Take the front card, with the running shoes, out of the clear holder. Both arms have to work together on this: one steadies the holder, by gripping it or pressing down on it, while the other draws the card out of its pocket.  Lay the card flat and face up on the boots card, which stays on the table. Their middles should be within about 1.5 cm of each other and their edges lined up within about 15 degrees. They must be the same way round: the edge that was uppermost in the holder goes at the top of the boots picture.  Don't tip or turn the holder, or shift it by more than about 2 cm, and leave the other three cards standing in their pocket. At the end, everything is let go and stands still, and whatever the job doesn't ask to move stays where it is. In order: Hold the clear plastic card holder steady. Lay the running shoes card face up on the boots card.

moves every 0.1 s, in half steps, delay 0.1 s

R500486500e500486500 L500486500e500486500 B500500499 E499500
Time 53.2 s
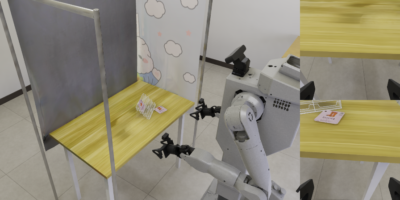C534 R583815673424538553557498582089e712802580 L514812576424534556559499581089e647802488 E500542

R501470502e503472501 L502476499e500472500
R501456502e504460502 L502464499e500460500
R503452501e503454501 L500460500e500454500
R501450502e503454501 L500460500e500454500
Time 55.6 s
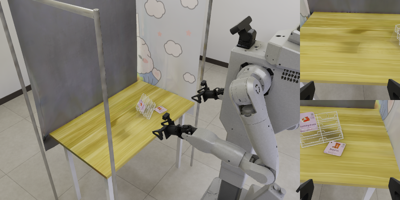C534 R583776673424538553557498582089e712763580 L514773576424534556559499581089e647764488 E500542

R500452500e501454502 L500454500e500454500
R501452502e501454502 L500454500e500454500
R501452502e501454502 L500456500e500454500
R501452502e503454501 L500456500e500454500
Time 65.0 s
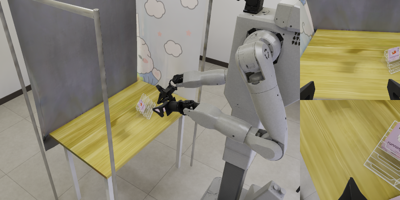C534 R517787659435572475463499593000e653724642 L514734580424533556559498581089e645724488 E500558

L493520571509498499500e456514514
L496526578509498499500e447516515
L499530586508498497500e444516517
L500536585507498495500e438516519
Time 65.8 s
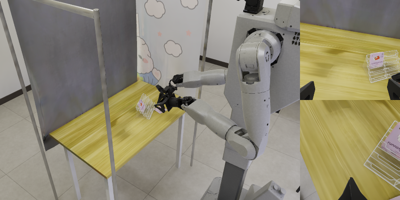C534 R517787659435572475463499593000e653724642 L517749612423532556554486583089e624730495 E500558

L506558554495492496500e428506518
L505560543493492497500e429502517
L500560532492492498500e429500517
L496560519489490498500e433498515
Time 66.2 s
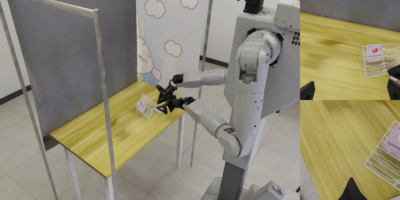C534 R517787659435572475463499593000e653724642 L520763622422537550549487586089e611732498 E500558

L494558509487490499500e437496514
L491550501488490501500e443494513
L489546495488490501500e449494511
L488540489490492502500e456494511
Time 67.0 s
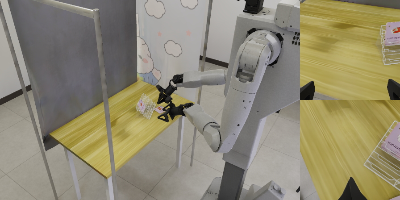C534 R517787659435572475463499593000e653724642 L520782622417543535539500592089e594731502 E500558

L497498499
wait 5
L500496500
L499496498
L499496498
L500496500
L501496502
L500496500
L500496500
B505498499
B509496498
B513494498
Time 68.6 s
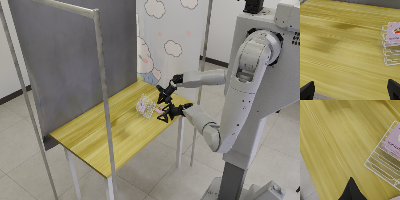C534 R516787659435572475463499593000e653724643 L519782622417543535538500592089e593731502 E500558

B516492498
B518492498
B518491497
B518491497
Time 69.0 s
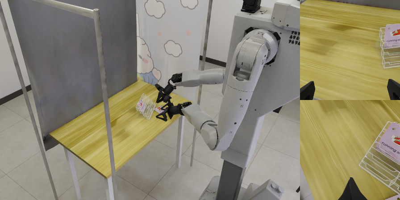C534 R515787663435572475463499593000e651724646 L517782626417543535539500592089e591731505 E500558

B518491498
B518491498
B518492498
B518492498
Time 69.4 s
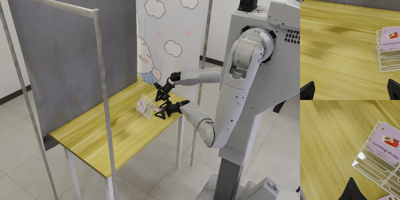C534 R513787668435572475463499593000e649724650 L515782630417543535539500592089e588731510 E500558

B518492497
B518491497
B518491497
B518491498
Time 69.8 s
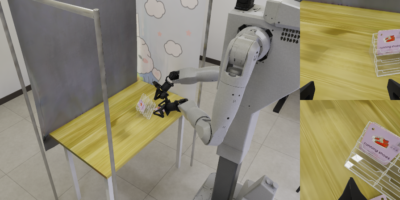C534 R511787672435572476464499593000e647724654 L513782635417543536540500592089e585731514 E500558

B518491498
B518491498
B518492498
B518492497
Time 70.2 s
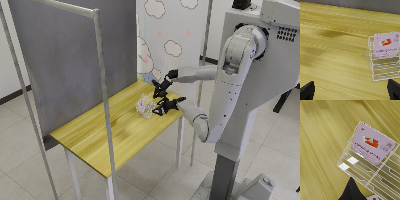C534 R509787677435572476464499593000e645724658 L511782640417543536540500592089e582731519 E500558

B518492497
B518491497
B518491498
B518491498
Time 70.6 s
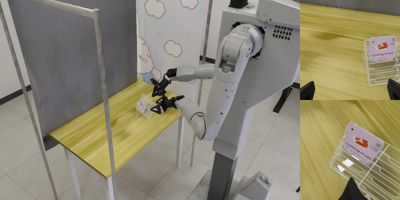C534 R507787682435572476465499594000e643724662 L509782645417543537540500591089e580731523 E500558

B518491498
B518491497
B518491497
B518492497
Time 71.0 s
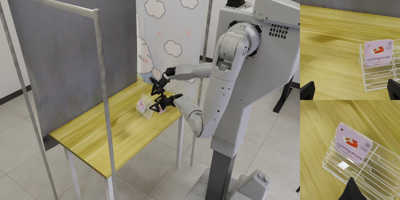C534 R505787686435572477465499594000e641724666 L507782649418543537541500591089e577731527 E500558

B518492498
B518492498
B518491498
B518491497
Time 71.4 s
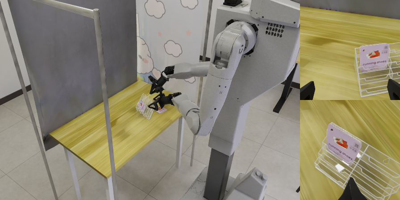C534 R503787692434572477466499594000e639724671 L504782654418543537541500591089e574731532 E500558

B518491497
B518491498
B518492498
B518492498
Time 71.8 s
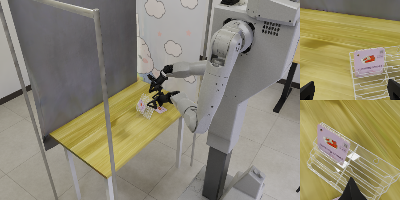C534 R501787697434572477466499594000e637724675 L502782659418543538542500591089e572731537 E500558

B513494498
B509495499
B505497499
hold
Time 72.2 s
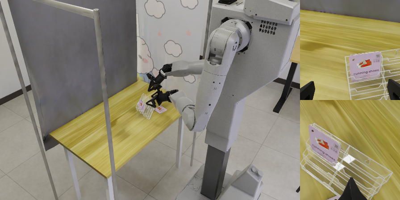C534 R499787700434572477466499594000e635724678 L501782663418543538542500591089e570731540 E500558

hold
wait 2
R496524511 L490512513500494500500
R491552522502500499500 L479528526499490498500
R488568527 L477534540499490498500e536506578
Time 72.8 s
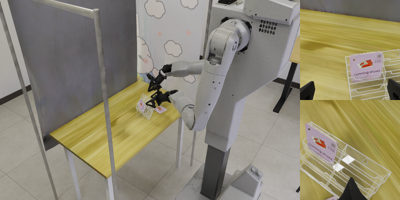C534 R499791702434572477466499594000e633724678 L500785663417543536540501592089e570731543 E500558

R482562523502502499500 L477528545502490499500e544504585
R479558516 L484534542502490499500
R478556507 L494542542502492496500
R483534498 L493520528e524496555
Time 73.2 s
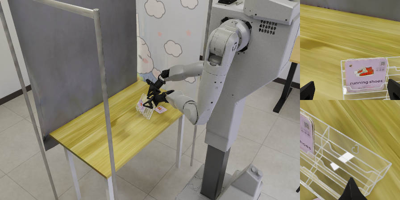C534 R498805707435573479467498594000e624722678 L494792670415544529533500595089e575732558 E500558

R489518496 L485514526500494500500e523494558
R490510497 L484520525499492498500
R494510502 L496528525498496497500
R497508500 L494514525502496499500
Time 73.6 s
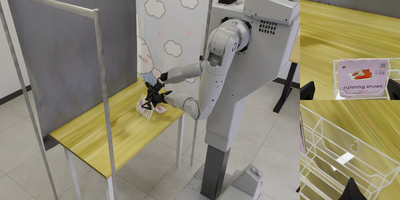C534 R496810707435573479467498594000e618720677 L491798674414544525529501596089e577732568 E500558

R498504497 L488508521503494500500e505488544
R498502497 L487508520e505488544
R498502497 L496508518500498500500
R498504497 L499506518500498500500
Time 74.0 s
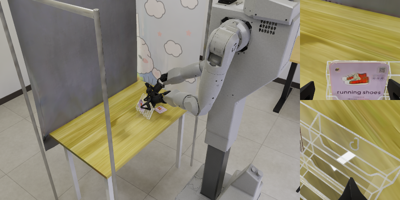C534 R496811707434572479467498594000e617720676 L489800677413544522525500597089e578730576 E500558

R500504497 L496504511
R503508498 L496498508
R506512498 L496496505
R507514500 L498498501
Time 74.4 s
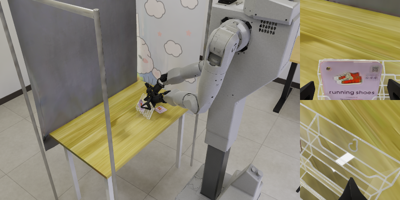C534 R496812708434572479467498594000e616719676 L489801679413545522524500597089e577729579 E500558

R507510500
R506506501 L500496503
R507506500 L500496503
R507506500 L498496501
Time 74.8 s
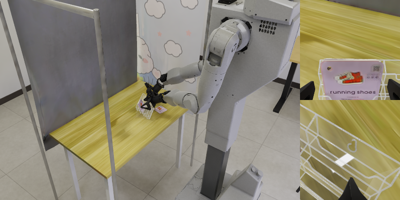C534 R495812708433571478467497594000e615719676 L489802679413545522524500597089e577729579 E500558

R506506501 L500494500
R507508500 L500496500
R506506498
R507506500
R506506498
R504504499
R506504501
R506504498
R504504499
R506506501 L494498502
R504504499 L490500503
R506504498 L485500504
R507504500 L486498505
R507504500 L489498506
R506504498 L489500506
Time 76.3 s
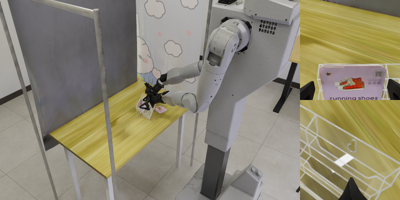C534 R495812708433571479467497594000e615719676 L486802680413544522525501597089e576729581 E500558

R506504498 L492500503
R506504498 L496498501
R506504498
R504504499
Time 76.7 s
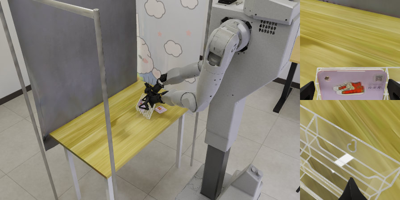C534 R495812708433571479467497594000e615719676 L485802680413544522525501597089e575728582 E500558

R506504498
R507504500
R504504499
R506504498
R507504500
R506504498
R506504498
R504504499
R507504500
R507508500 L500496500500496500500
R510512500 L500498500498494501500
R510512500
R510512500 L500496503
R512512499 L499496498
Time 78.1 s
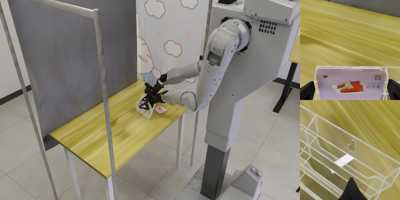C534 R495812708433571478467497594000e614719676 L485803681413544520522500597089e575728583 E500558

R513510500
R513510500
R512512499
R510510497
R512510499
R513510500
R513510500
R512512499
R512510499
R512510499
R513512500
R512512499 L498498501
R513512500
R513510500
R513510500
R513512500
R512512499
R512510499
R513510500
R513512500
R512512499
R512510499
R513510500
R513512500
R512512499
R512510499
R513510500 L500498500500500500495
R513510500 L500498500500500500495
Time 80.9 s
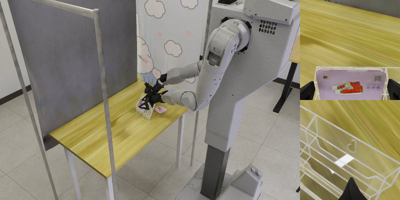C534 R495812708433571478467497594000e614719676 L485803681412544519522501598089e575728584 E500558

R512512499 L500498500500500500495
R512512499 L500498500500500500495
R513510500 L498496501500500500495
R513510500 L498496501500500500495
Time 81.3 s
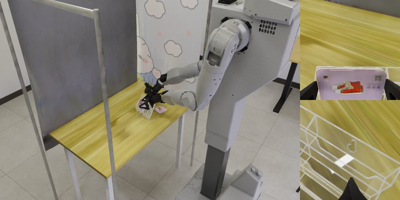C534 R495812708433571478467497594000e614719676 L485803681412544519522501598081e575728584 E500558

R513512500 L500498500500500500495
R512512499
R512510499
R513510500 L500498500500500500509
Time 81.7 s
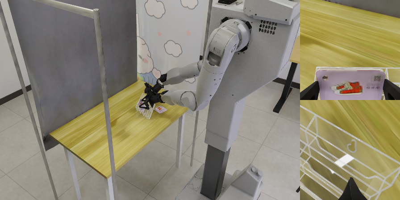C534 R495812708433571478467497594000e614719676 L485803681412544519522501598078e575728584 E500558

R512510499 L499494498
R512510499 L497490500
R512510499 L494484502
R513512500 L492480503
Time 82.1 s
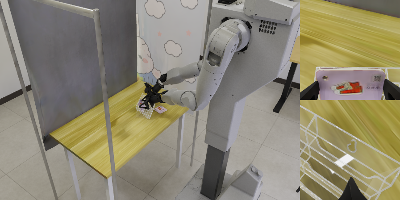C534 R495812708433571478467497594000e614719676 L485802681412544520522501598078e575728584 E500558

R513512500 L496484501
R513510500 L499492498
R513510500
R512510499
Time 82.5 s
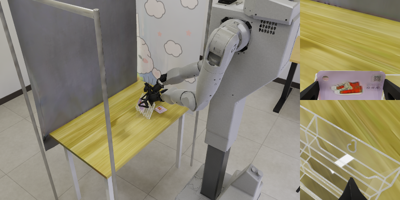C534 R495812708433571478467497594000e614719676 L484800681412544520522500598078e574728583 E500558

R512512499
R512510499
R513510500
R513512500
R512510499
R513510500
R513512500
R512512499
R513510500
R513510500 L497490502
R513512500 L494482502
R512510499 L490472503
R513510500 L484468502
R513512500 L484464502
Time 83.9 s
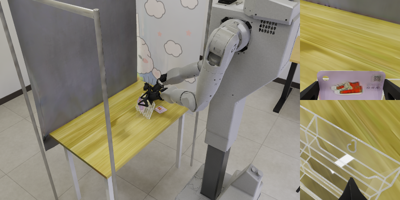C534 R495812708433571478467497594000e614718676 L483797682412544520522501597078e574728582 E500558

R512512499 L484462502
R513510500 L488454501
R513510500 L491450502
R513512500 L503458500502508499500
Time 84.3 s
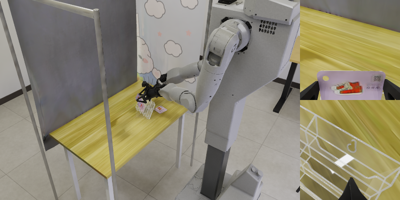C534 R495812708433571478467497594000e614718676 L480789682412544520522501597078e574729580 E500558

R512510499 L513466500502516499500e518508464
R513510500 L517480492498520494500e517510457
R513512500 L524492492493522488500
R507500500 L523492497494526485500
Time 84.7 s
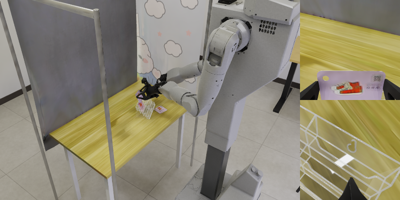C534 R495812708433571478467497594000e614719676 L482783682416547528532501595078e575730573 E500558

R502486503 L519490498494526485500
R501468502 L520492500491526482500
R496448495 L523496500488526481500
R510430507498510504500 L522498503491522484500
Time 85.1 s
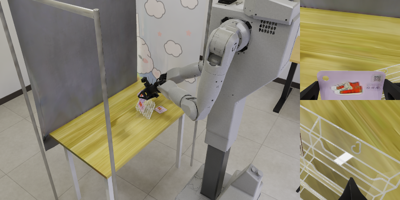C534 R495811706435573479467498595000e617720676 L487782682430559539550501587078e573731566 E500558

R526422521499520506500 L518500504492518489500
R538426521499524506500 L516502505492514489500
R553440510500524503500 L519504508490516487500
R556442501498524504500 L518502511490518487500
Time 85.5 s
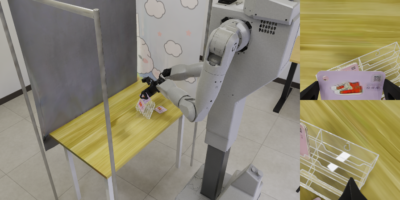C534 R501798710433573490481497598000e632725674 L492785682442569543561502580078e570731562 E500558

R544448495496520505500 L514500509492514489500
R548452494498520504500 L514504509489512488500
R554450495498524504500 L521508512488514487500
R551448494499522506500 L522508513490514487500
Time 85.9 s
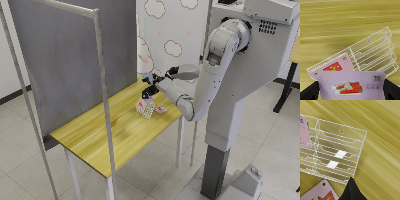C534 R512791711432573502499497600000e646729667 L496786683453577542569502573078e567731563 E500558

R556460485498520504500 L521512512489510488500
R560460483496522505500 L523520510486508488500
R562458483496522505500 L527522512485508486500e468488521
R561462474496520505540 L532520523486506485500e470486530
